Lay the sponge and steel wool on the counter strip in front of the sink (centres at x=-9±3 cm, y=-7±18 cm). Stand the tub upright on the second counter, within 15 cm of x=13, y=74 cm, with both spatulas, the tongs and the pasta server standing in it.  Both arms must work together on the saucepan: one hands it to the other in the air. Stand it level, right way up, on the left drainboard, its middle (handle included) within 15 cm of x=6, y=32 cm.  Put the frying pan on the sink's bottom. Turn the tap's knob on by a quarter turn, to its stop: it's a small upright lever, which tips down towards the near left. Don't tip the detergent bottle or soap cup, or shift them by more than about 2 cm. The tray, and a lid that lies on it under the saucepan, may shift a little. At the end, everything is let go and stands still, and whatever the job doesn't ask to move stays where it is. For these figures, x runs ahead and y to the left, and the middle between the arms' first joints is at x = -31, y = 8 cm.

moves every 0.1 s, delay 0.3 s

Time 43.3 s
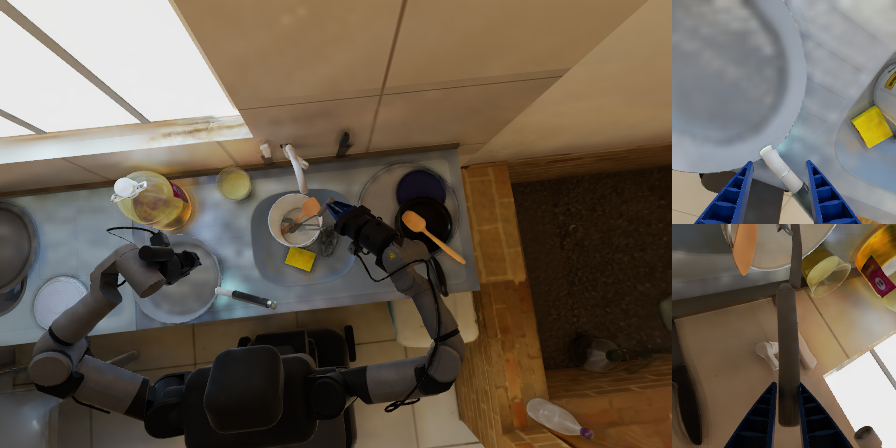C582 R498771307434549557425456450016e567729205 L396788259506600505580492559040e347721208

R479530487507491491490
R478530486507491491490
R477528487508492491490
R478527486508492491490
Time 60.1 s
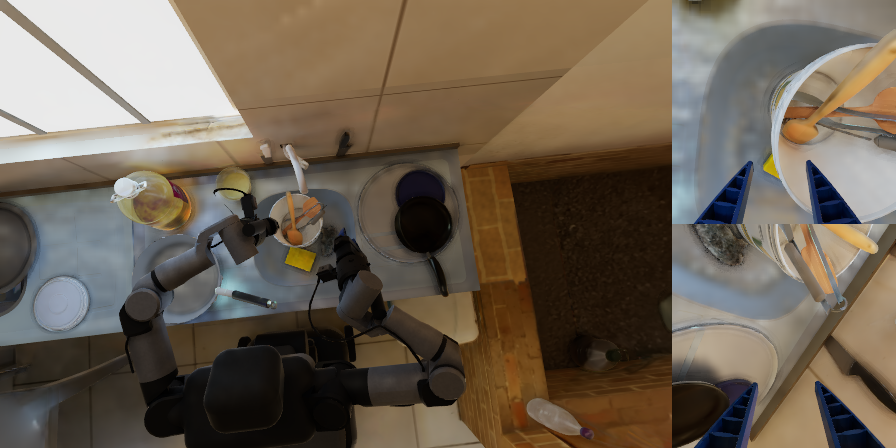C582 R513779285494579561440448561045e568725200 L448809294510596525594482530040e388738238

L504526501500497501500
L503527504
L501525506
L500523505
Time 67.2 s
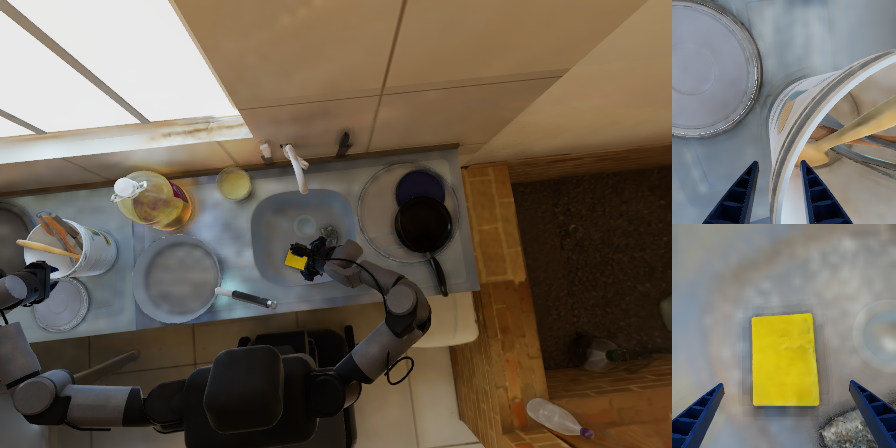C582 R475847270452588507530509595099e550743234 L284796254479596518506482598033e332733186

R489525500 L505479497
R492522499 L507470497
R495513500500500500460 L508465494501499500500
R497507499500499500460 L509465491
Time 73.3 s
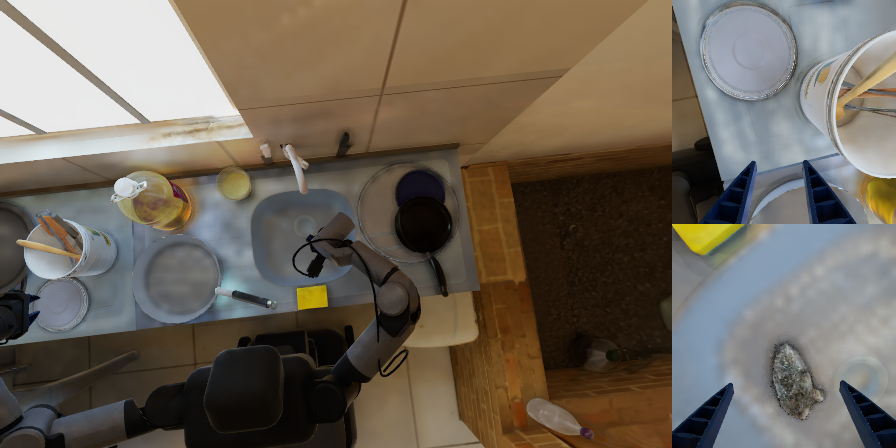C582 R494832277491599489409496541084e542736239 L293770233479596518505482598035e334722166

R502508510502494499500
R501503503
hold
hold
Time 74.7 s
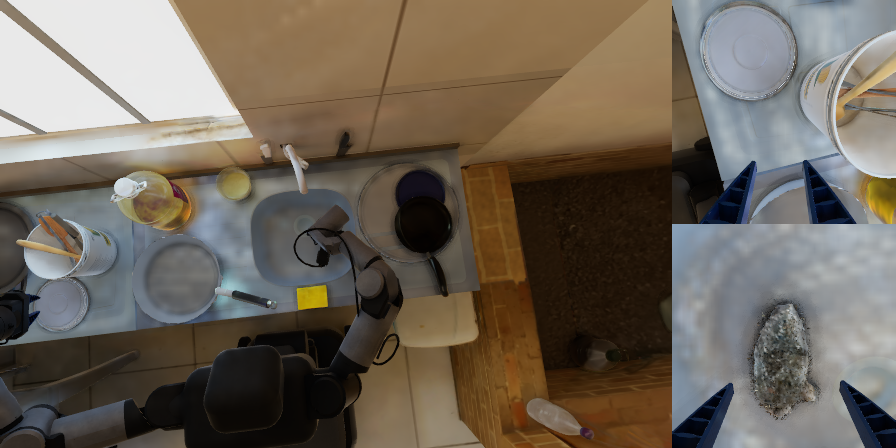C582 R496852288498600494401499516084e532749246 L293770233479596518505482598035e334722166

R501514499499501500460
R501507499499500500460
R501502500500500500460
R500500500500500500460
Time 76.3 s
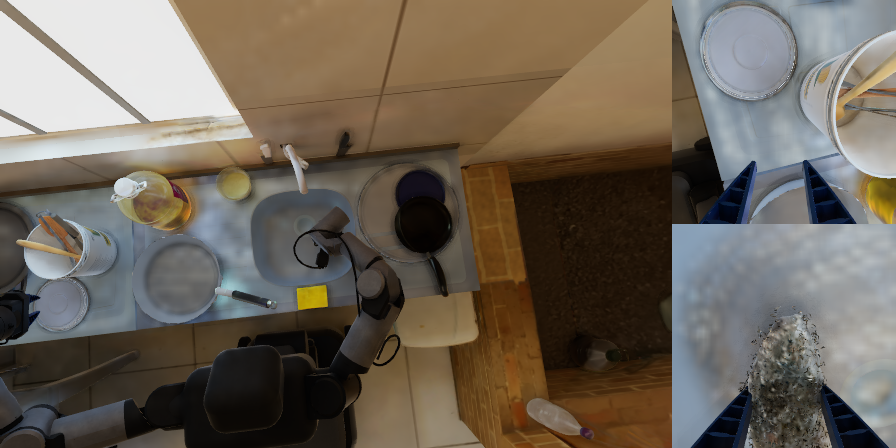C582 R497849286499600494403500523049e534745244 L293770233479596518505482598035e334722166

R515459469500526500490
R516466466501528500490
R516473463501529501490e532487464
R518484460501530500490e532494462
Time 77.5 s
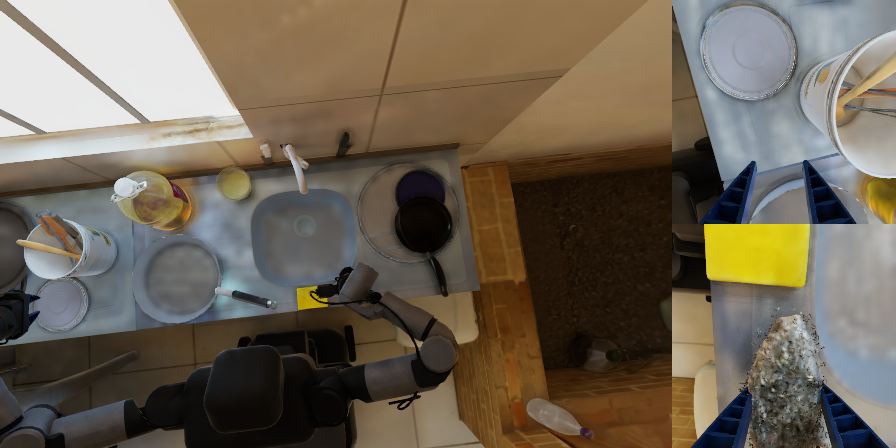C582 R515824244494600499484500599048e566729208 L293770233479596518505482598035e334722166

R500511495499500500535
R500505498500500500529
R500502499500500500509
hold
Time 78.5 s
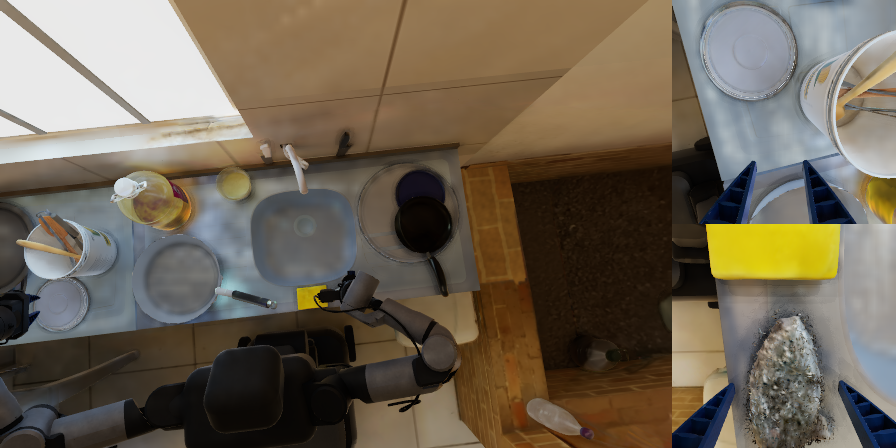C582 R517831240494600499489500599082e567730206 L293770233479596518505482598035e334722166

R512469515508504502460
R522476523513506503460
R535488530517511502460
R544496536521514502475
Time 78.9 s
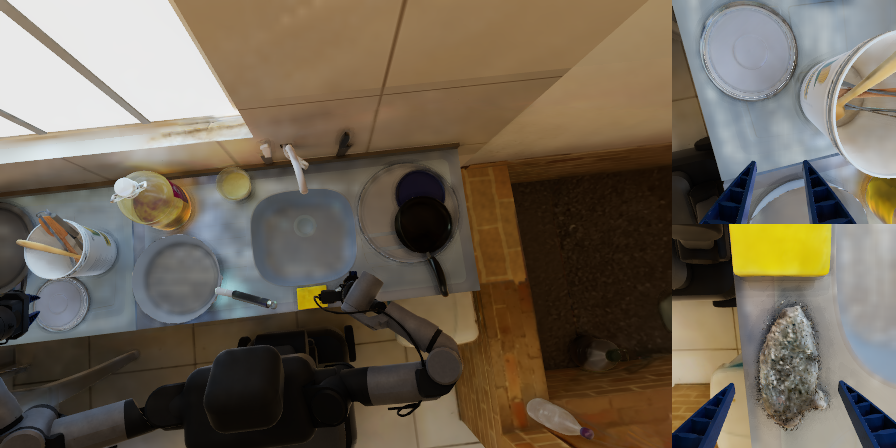C582 R518822240493600500490499600075e569729200 L293770233479596518505482598035e334722166

R552500532519515500487
R555500528518516498500
R556499526517516496500
R556499524516516495500
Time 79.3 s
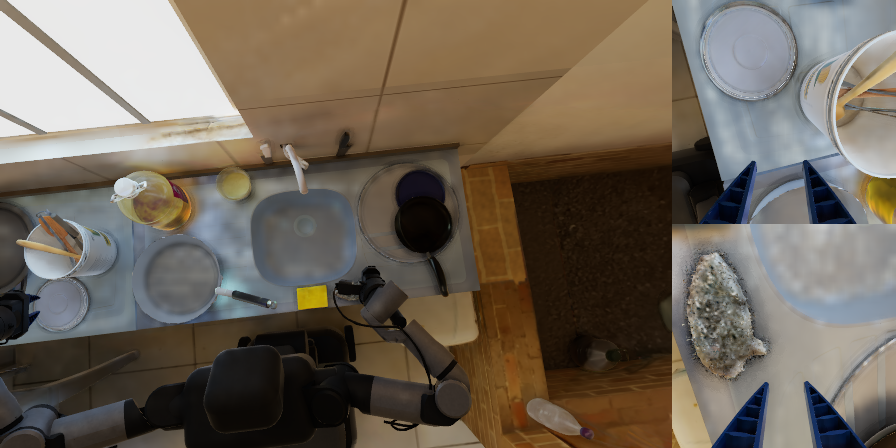C582 R533817254493596527505473596026e572732183 L293770233479596518505482598035e334722166

R553499523515515495500
R550500521514514496500
R536500515510511497500
R524500509506507498500
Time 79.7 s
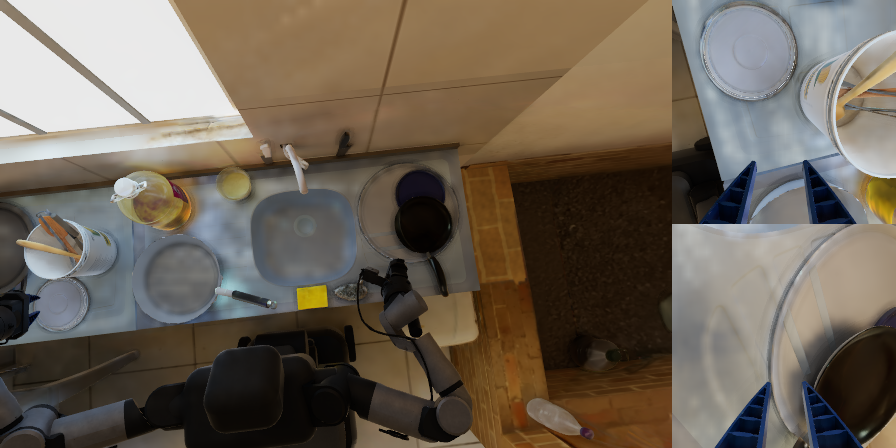C582 R556816266507586551523449583025e572734172 L293770233479596518505482598035e334722166

R510500505503503499500
R504500502
hold
hold
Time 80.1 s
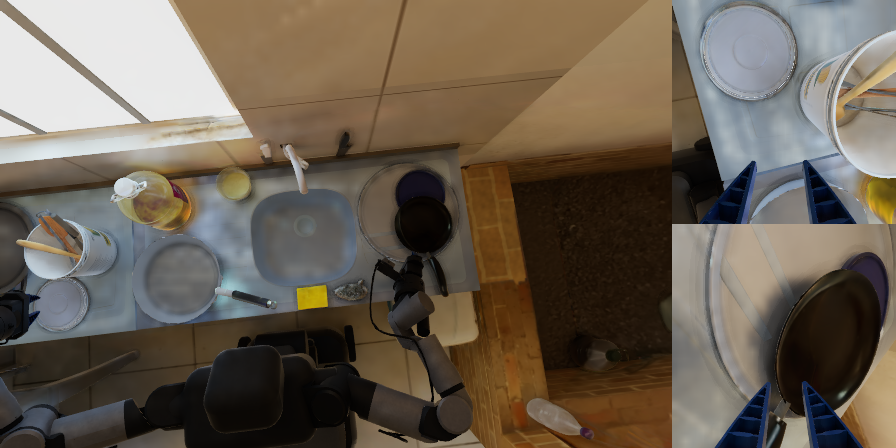C582 R569816271518578560531438572025e572736171 L293770233479596518505482598035e334722166

R501505502501500500500
R502511504502500500500
R504520507502500501500
R505525510502500501500
R505524511
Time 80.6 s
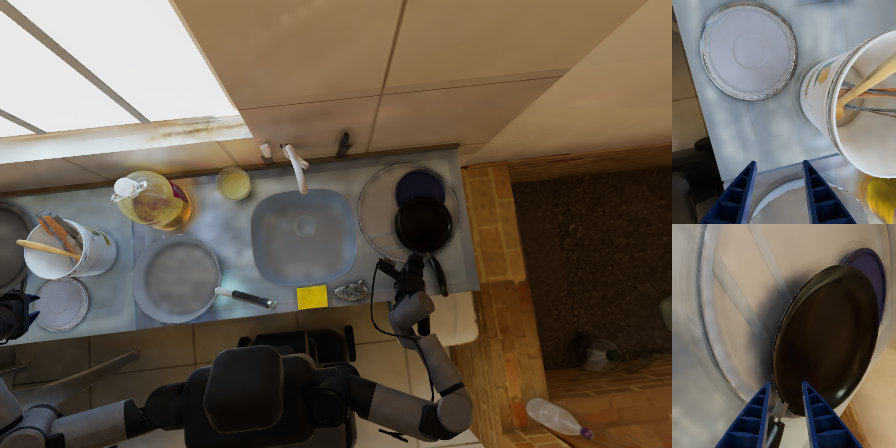C582 R570817272519577561531436571025e573737172 L293770233479596518505482598035e334722166

R503521512
R502514510500500500475
R502509506500500500475
R501504503500500500489
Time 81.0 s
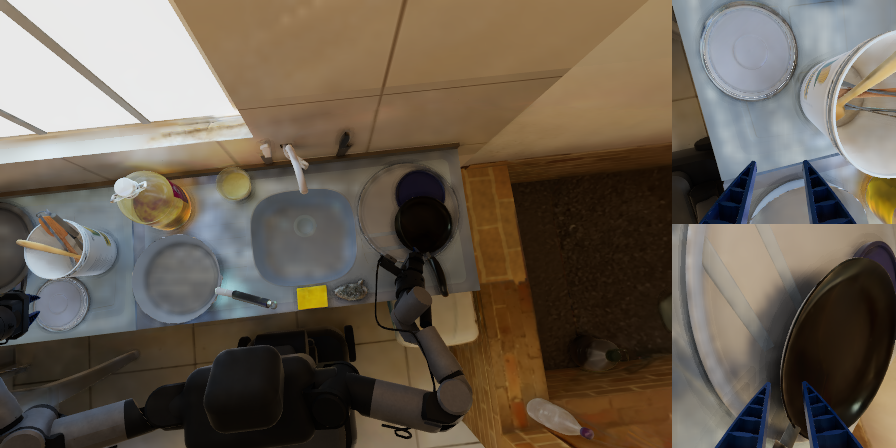C582 R571826276518576563532435569025e573738178 L293770233479596518505482598035e334722166

hold
hold
hold
R500496499
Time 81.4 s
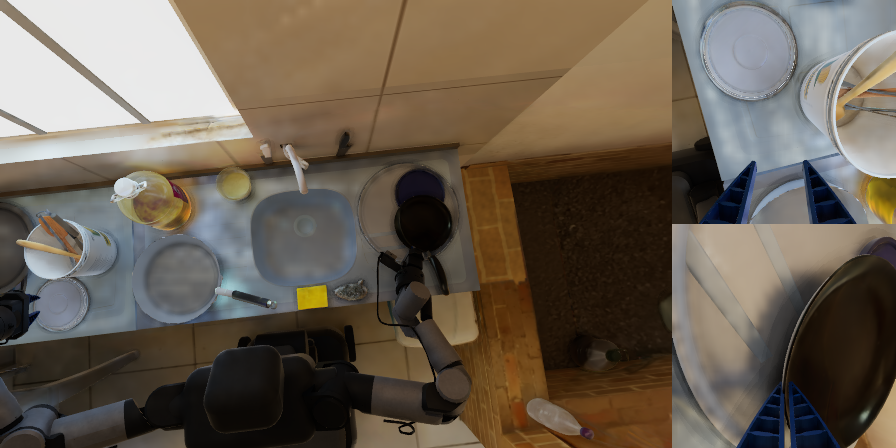C582 R572829279518575563532435569003e574738183 L293770233479596518505482598035e334722166

R500490499
R500478499
R499469501500500499498
R489469504500493498498
R479474505500487498498
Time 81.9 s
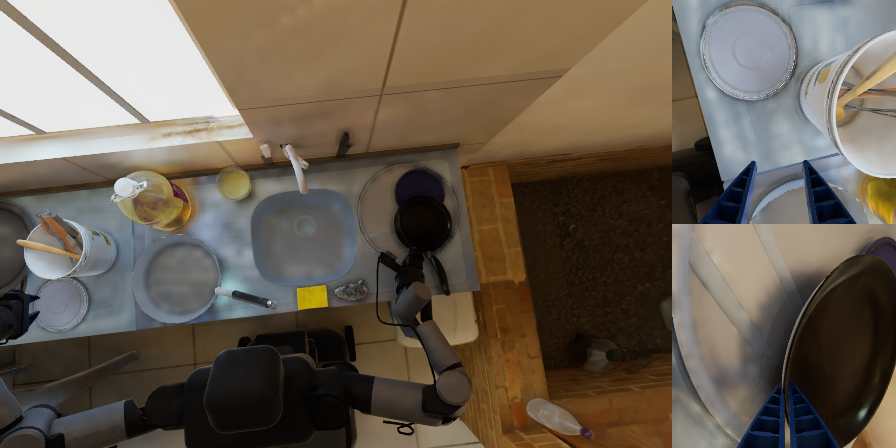C582 R572827278518576562532436570003e573738181 L293770233479596518505482598035e334722166

R466485505499480497498
R457492507498473495498
R451497506498471495498
R451497506498471496498
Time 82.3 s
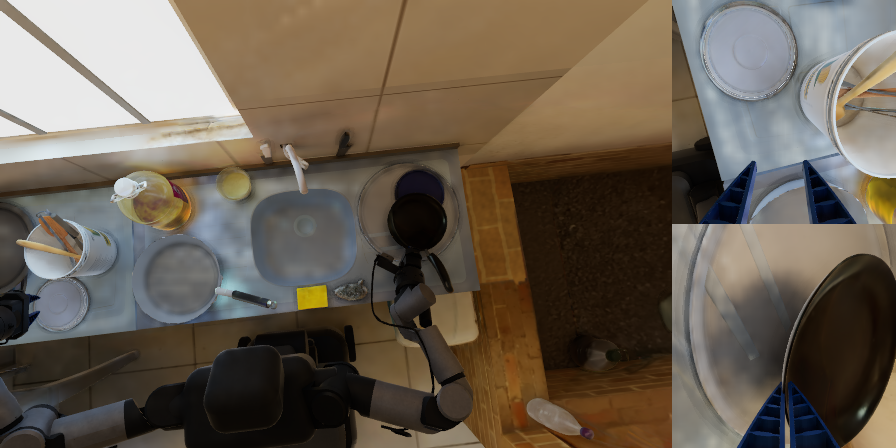C582 R566818278512578562520437575003e573736177 L293770233479596518505482598035e334722166

R451498506497471496498
R452497508498471495498
R452497507498471495498
R452497507498471496498
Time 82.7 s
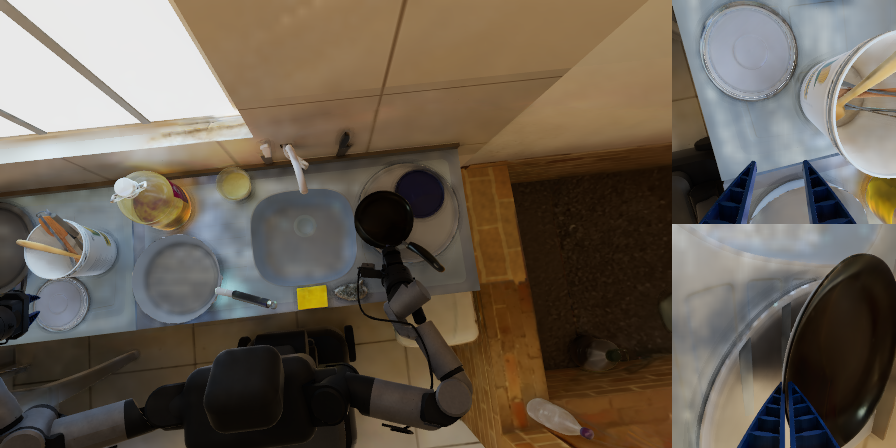C582 R546817279491580559483441579003e572733182 L293770233479596518505482598035e334722166

R454498507498470497498
R456499507498470499498
R460500506498471500498
R462502505498471501498
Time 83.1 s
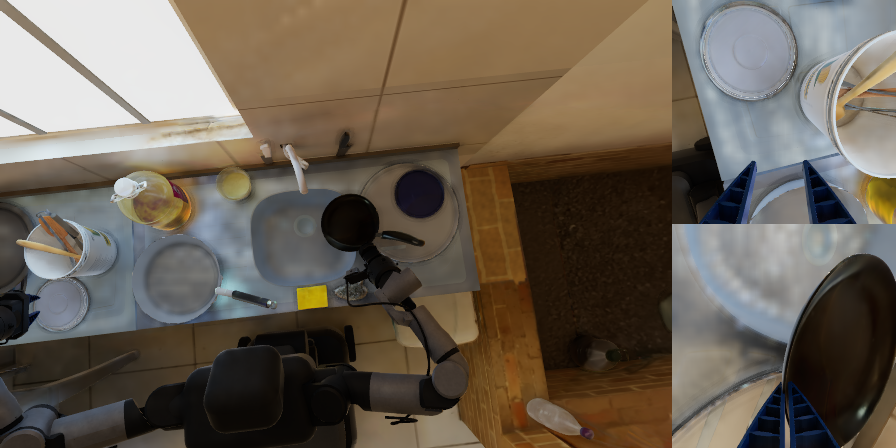C582 R526818280473584546446447566003e571731193 L293770233479596518505482598035e334722166

R463503504498471501498
R463503504497472501498
R462503504497471501498
R461503504498471501498
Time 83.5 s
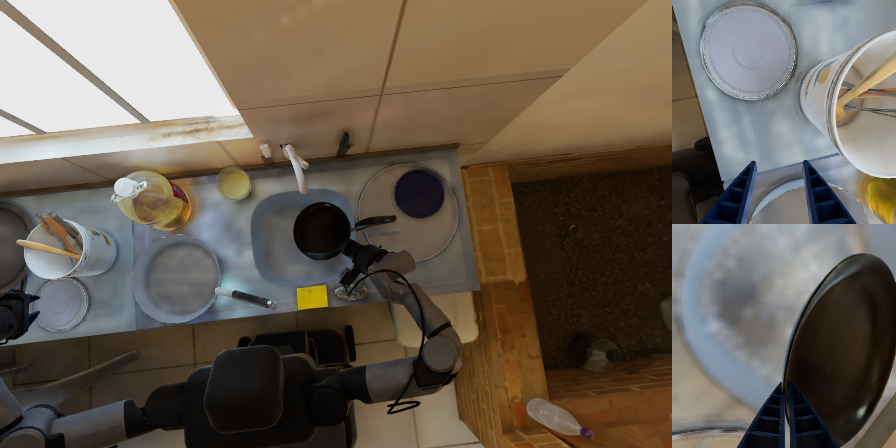C582 R509820281456586527423449538003e566730208 L293770233479596518505482598035e334722166

R462504504498472501498
R464503503497473502498
R473501503498481502498
R481500504499488501498
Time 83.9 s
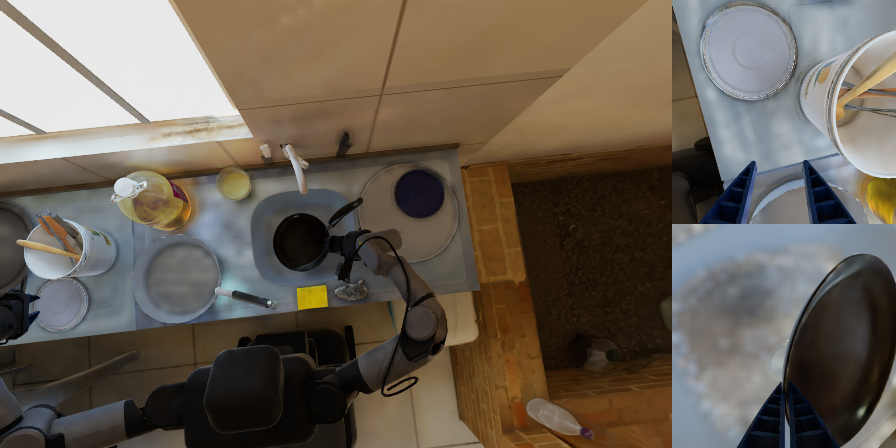C582 R495822281449586502414449504003e557733224 L293770233479596518505482598035e334722166

R490499503500495501498
R494498502
R498498501
R498497501
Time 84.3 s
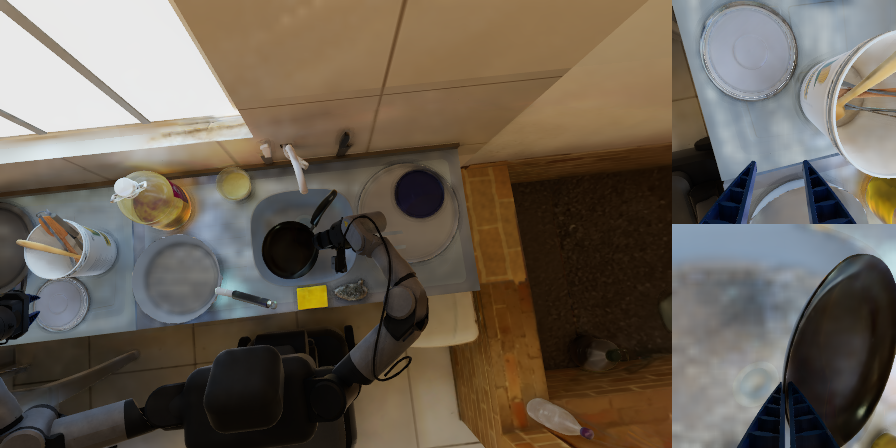C582 R486823281450586486416448484003e548737235 L293770233479596518505482598035e334722166

R498497502
R498497502
R499497501
R500498501
hold
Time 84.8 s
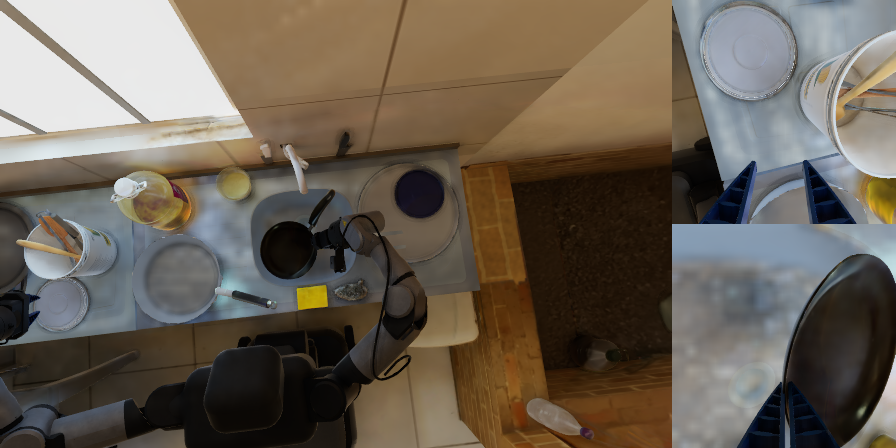C582 R485823281450585486416448484003e547737236 L293770233479596518505482598035e334722166

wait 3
R501508499
R502517497500502500498
R503533495500503499498
R505544493499503499498
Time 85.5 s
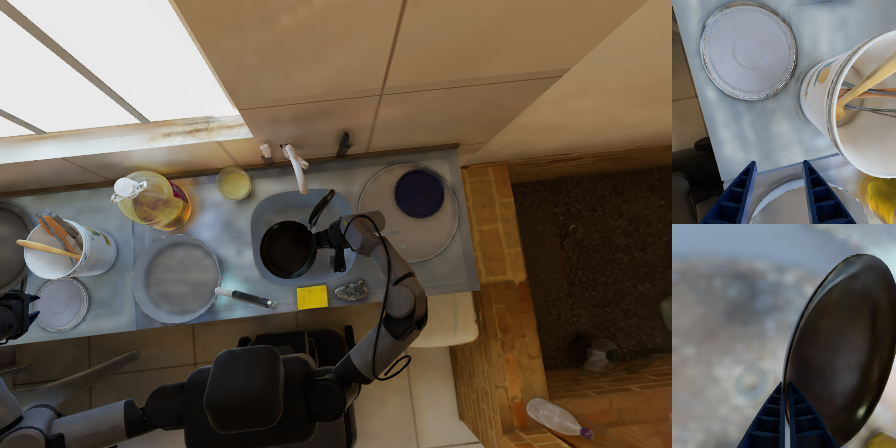C582 R485823281449585487416448484003e547738235 L293770233479596518505482598035e334722166

R505551492
R503552494
R501547496
R500541497
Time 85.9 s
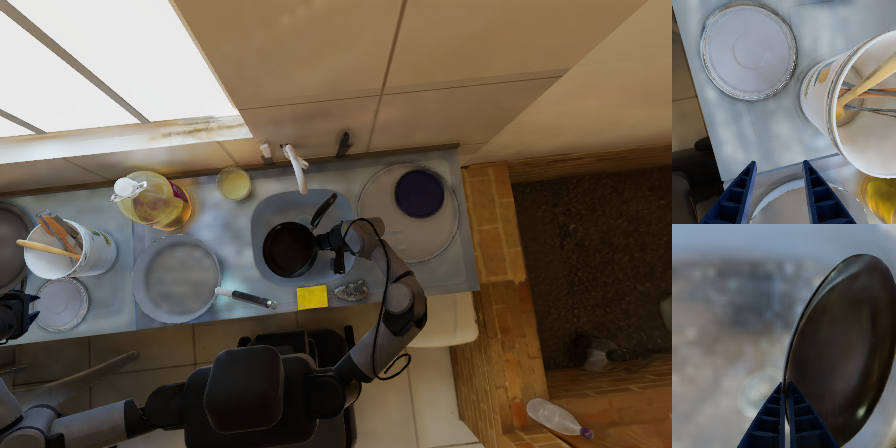C582 R486836281449585490416448486003e547743236 L293770233479596518505482598035e334722166

R500531498
R500525498
R500517499500500500518
R500513498500500500518
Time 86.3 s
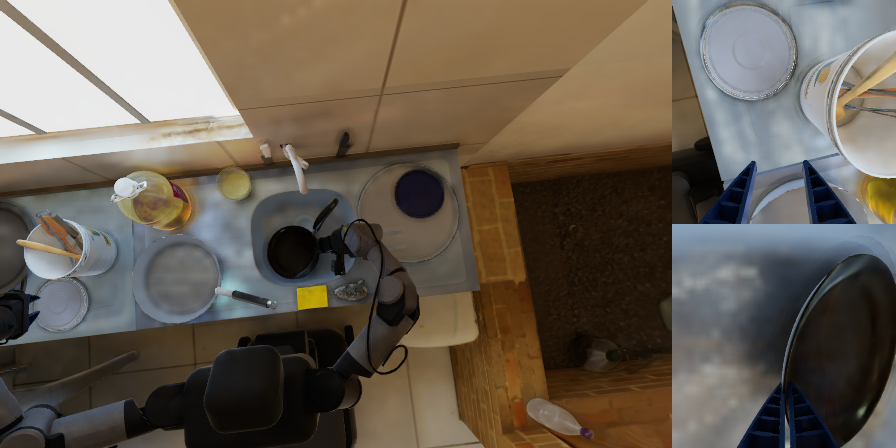C582 R486853280449585489416448487003e544753239 L293770233479596518505482598035e334722166

R501507497499500500512
R501504498
R501502498
R501502497
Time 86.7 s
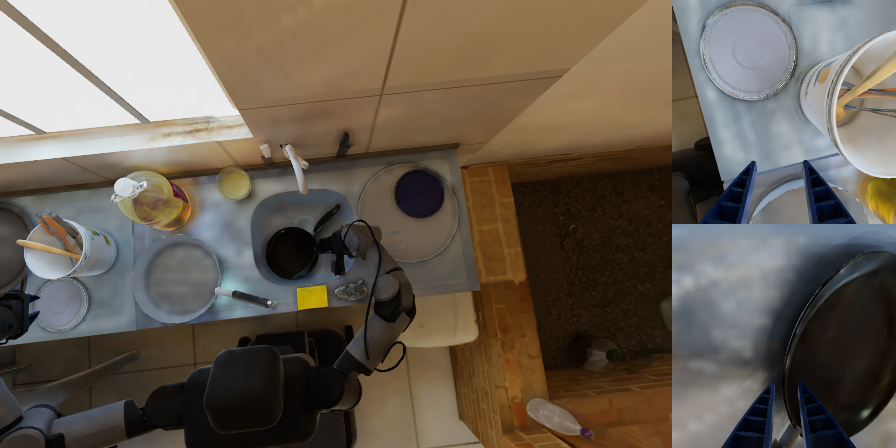C582 R486859280449585489416447487018e543757239 L293770233479596518505482598035e334722166

R501502497
R501502498
R501502498
R501502498
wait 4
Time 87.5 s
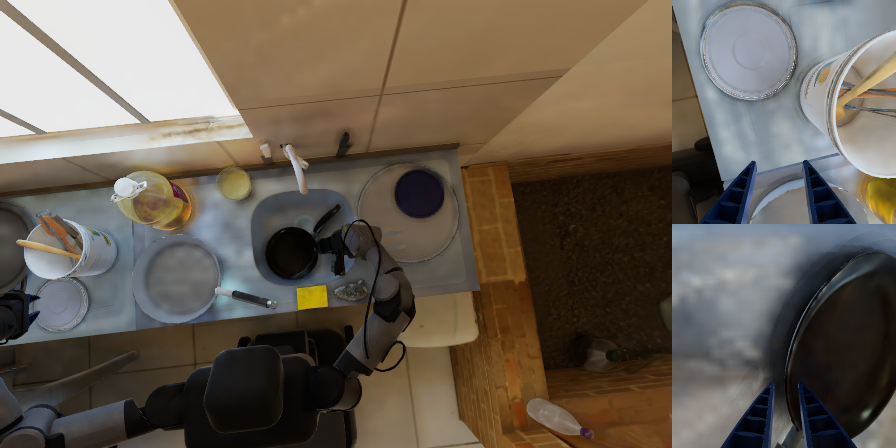C582 R486859280448585489416447488019e543758239 L293770233479596518505482598035e334722166

R502495501
R504489503
R509475507501501500500
R511464509
R509453510505505503507
R505446510508509507507
R502440506511513511500
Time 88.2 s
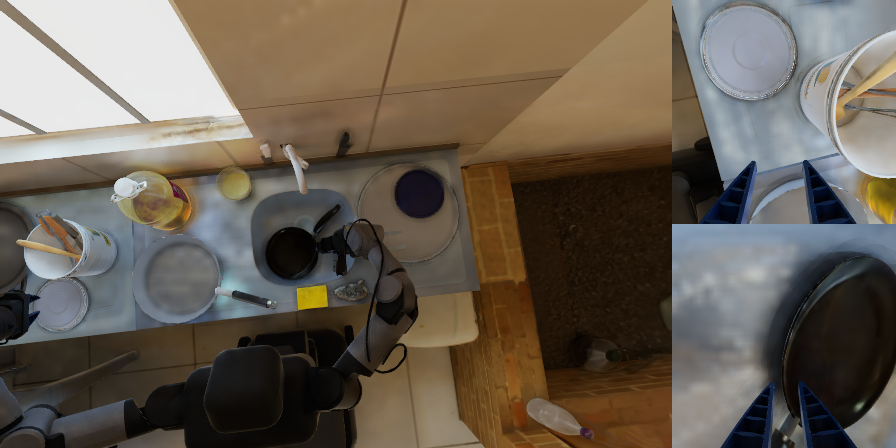C582 R488853280449585489416448488019e546754238 L293770233479596518505482598035e334722166

R499436504513517513500
R498435502514518514500
R497435502514517514500
R497436501513517514500
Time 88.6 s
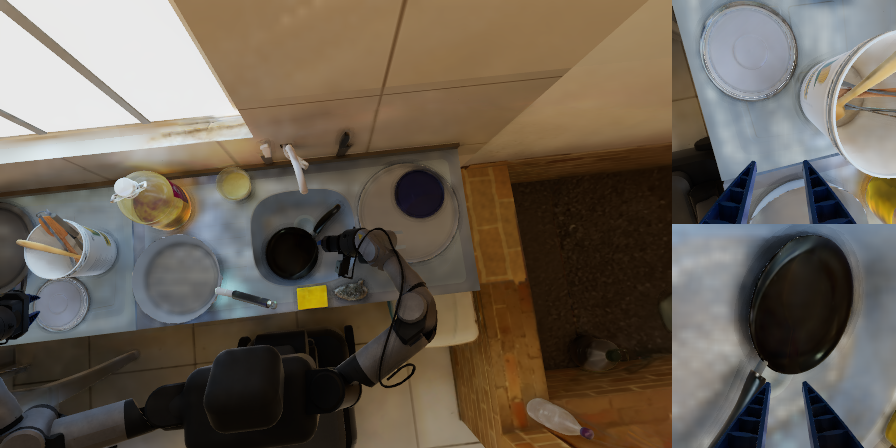C582 R490832283439579507420440494025e557742227 L293770233479596518505482598035e334722166

R498436501513518513500
R499440503510517514500
R499444506508516516500
R501459519498515520500
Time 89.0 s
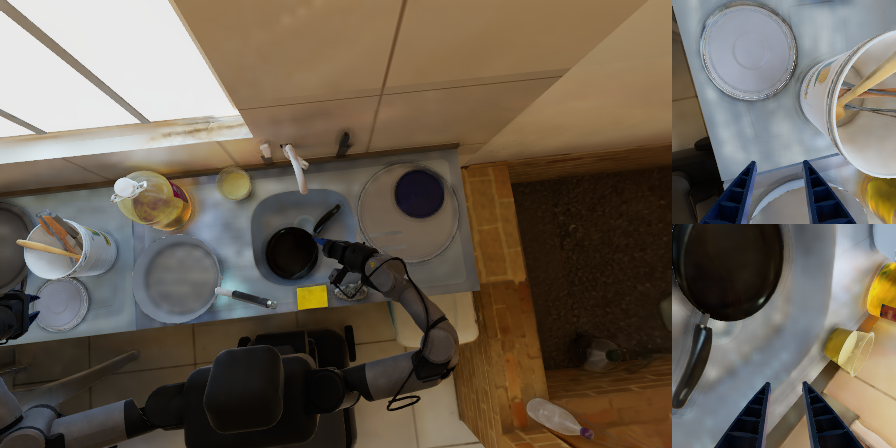C582 R489806285431562538433425500025e567733207 L293770233479596518505482598035e334722166

R502474527488512525500
R504485539482509528500
R504492544477507530500
R505496546476507531500
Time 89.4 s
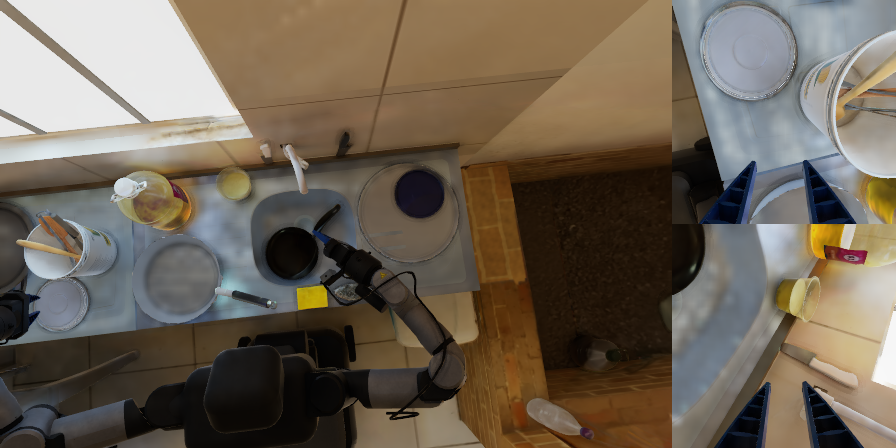C582 R488786289428542556457411511025e569730199 L293770233479596518505482598035e334722166

R505497546476507531500
R506499545476507530500
R505498545476506530500
R505499543477506529500
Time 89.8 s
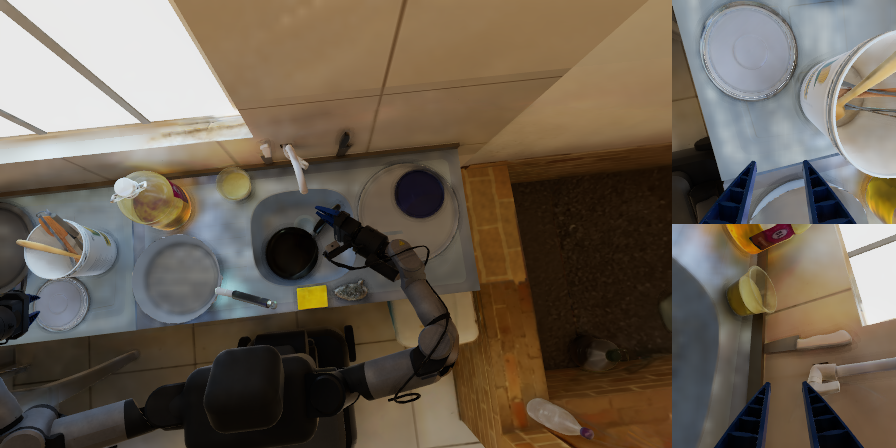C582 R489782307419525553502411545025e565735213 L293770233479596518505482598035e334722166

R505499541479506527500
R504499530485504519500
R502499520491503512500
R501498510496502506500
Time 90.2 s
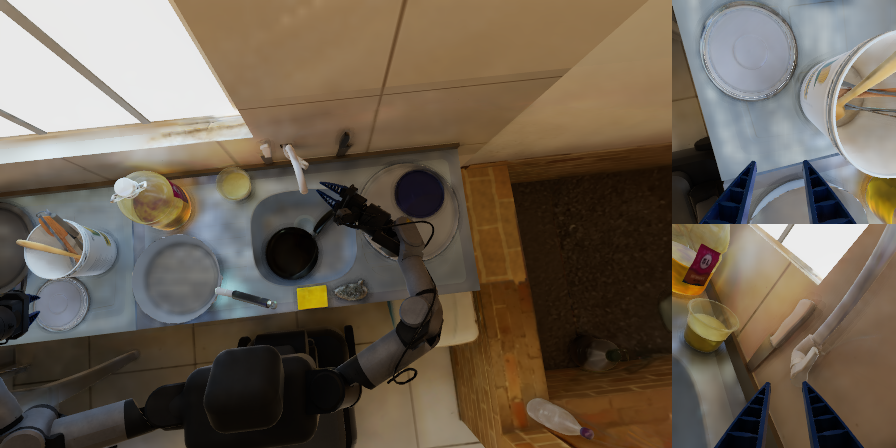C582 R491780324416507554541441570025e557743227 L293770233479596518505482598035e334722166

R500499503
R501497501
R500497501
R500497501
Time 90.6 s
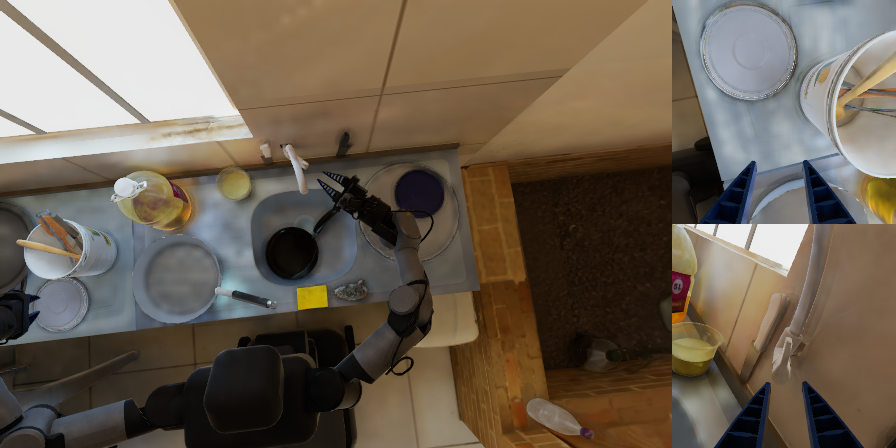C582 R492781331418501557551457575025e553748232 L293770233479596518505482598035e334722166

R500498500
hold
hold
hold
hold
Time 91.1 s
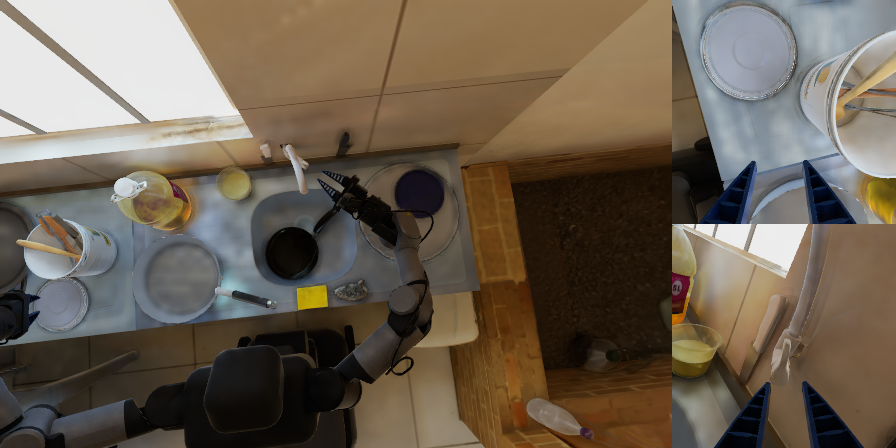C582 R492780331418501557551457575025e552748233 L293770233479596518505482598035e334722166

R495499505
R489499509
R478499515
R472498519
R472498518501500501500
R476498515
R481503506508500495500
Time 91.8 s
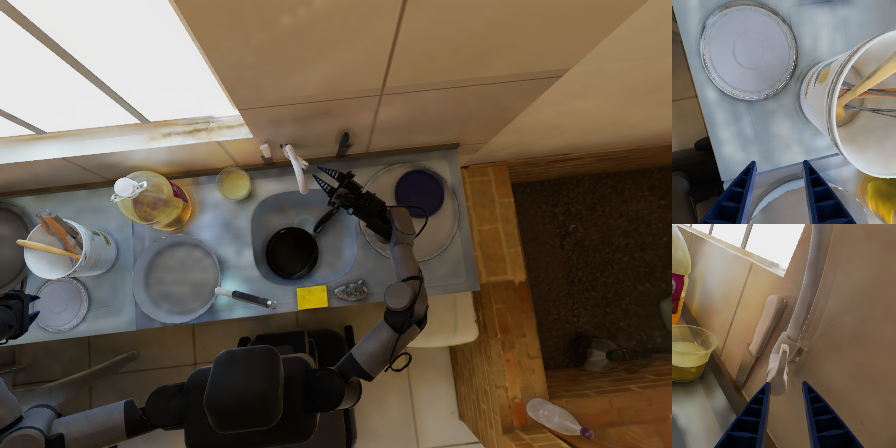C582 R486780336418501557552457574025e549749235 L293770233479596518505482598035e334722166

R484505498515500490500
R489508493519499486500
R493509491522499484500
R495510492523500484500
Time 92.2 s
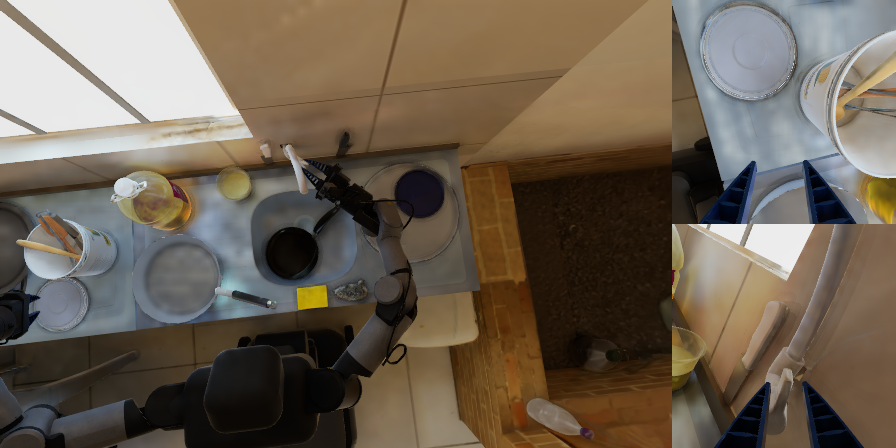C582 R478780340418500558550448570025e544752239 L293770233479596518505482598035e334722166

R495512493522500484500
R497515495522500484500
R498515496523500484500
R498514497517500487500
